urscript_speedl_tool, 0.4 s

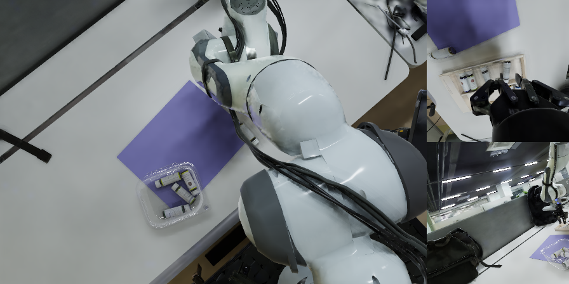R 66 940 353, 0 100 0, -45 0 89, 35. Camera 1001, 0 99 12, 100 0 0

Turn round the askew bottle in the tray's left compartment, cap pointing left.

speedl(in_tool([-0.004, 0.002, 0.063, 0.00, 0.00, 0.03]), a=5)
rq_move(144)
